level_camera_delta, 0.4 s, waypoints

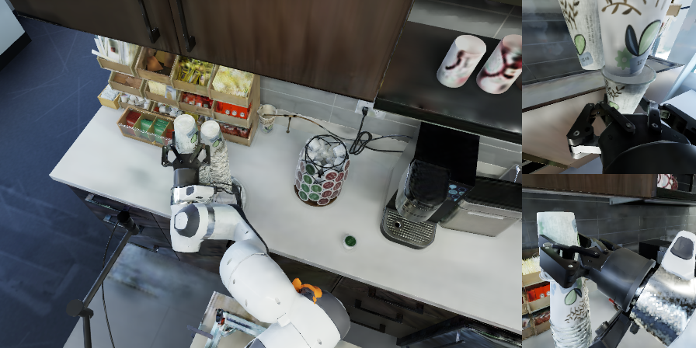R -221 852 662, -4 -33 94, -100 -5 -6, 71. Camera 1337, 0 85 52, 100 0 0

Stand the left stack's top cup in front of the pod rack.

R500484498502500500499
